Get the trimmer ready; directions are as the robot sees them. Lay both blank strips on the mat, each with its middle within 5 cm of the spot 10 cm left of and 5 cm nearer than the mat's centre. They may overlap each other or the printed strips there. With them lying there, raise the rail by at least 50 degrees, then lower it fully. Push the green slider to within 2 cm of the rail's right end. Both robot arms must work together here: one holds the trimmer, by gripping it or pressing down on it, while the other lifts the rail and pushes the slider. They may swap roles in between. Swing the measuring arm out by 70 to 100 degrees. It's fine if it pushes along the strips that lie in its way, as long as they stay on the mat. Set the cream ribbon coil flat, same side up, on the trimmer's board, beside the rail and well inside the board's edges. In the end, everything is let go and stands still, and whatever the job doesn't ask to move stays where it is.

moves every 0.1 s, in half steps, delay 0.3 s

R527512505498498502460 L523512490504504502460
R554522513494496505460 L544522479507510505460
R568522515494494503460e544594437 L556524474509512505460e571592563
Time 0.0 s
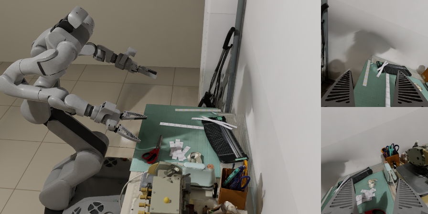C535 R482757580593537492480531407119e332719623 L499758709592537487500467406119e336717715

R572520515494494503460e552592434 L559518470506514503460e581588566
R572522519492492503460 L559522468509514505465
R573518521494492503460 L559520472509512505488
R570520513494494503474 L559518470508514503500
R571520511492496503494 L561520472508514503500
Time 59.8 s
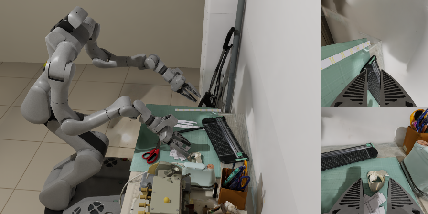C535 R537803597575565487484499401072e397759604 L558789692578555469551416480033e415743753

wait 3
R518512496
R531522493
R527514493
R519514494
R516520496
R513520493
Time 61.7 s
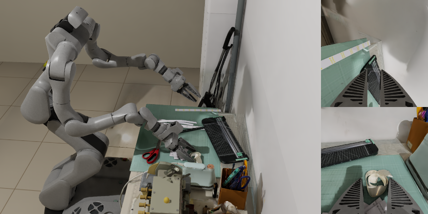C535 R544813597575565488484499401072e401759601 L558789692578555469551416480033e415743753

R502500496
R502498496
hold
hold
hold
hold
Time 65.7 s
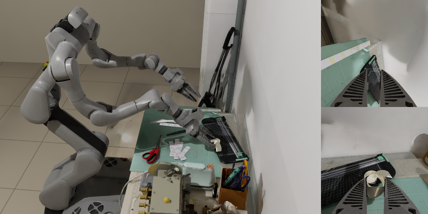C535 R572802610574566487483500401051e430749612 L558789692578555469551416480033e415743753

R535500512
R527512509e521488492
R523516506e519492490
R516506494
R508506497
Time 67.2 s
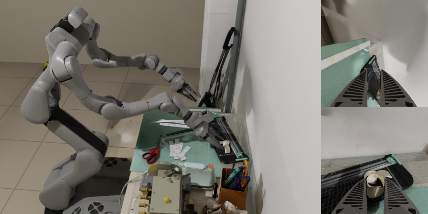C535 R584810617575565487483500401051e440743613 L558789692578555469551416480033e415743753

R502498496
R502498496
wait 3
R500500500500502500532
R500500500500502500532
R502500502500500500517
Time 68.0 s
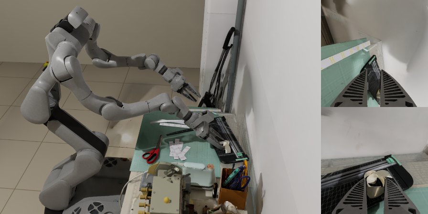C535 R584810616575565486483499402050e441743612 L558789692578555469551416480033e415743753

hold
hold
hold
hold
R490472501
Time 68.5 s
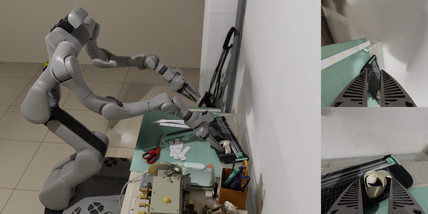C535 R584810616574565486482499402081e440743612 L558789692578555469551416480033e415743753

R480446504
R459446508
R443452514
R427456518
R420458520
R416460521
R415458519
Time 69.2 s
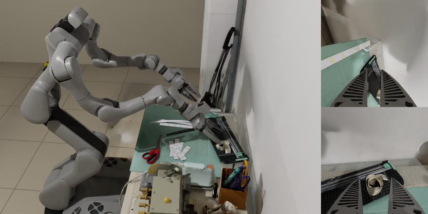C535 R576794617575564485482499402081e434747613 L558789692578555469551416480033e415743753

R445480516
R477502510
R490510505
R494508505
R494506505
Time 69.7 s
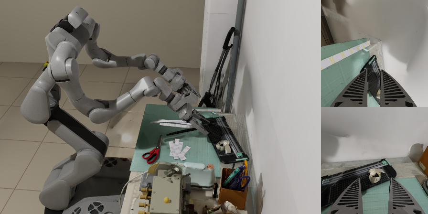C535 R562785619575565485482499402081e425750617 L558789692578555469551416480033e415743753

R496504502
R498504502
hold
hold
hold
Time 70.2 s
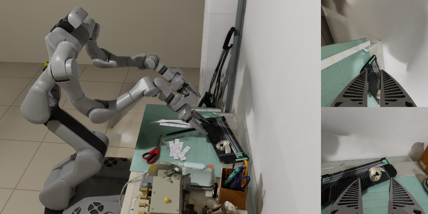C535 R561786620575565486482499402081e424750617 L558789692578555469551416480033e415743753

hold
hold
hold
hold
hold
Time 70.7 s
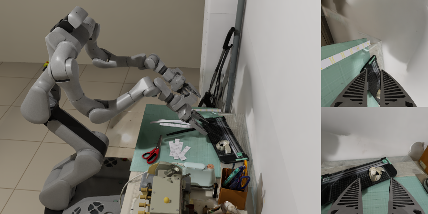C535 R561786620574565486482499402081e424750617 L558789692578555469551416480033e415743753

hold
hold
hold
hold
hold
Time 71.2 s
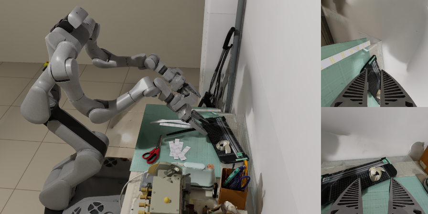C535 R561786620574565486482499402081e424750617 L558789692578555469551416480033e415743753

done
